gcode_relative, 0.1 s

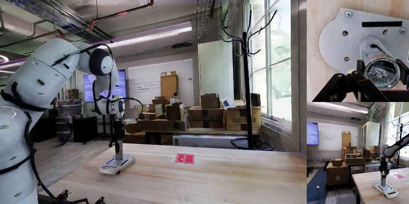R 590 37 147, -8 0 -100, -100 0 8, 54. Camera -212 -494 472, 95 30 -4, 30 -95 -6

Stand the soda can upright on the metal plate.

G91 G1 X0.0 Y0.0 Z0.0 A0.0 B0.0 C0.0 S86.9
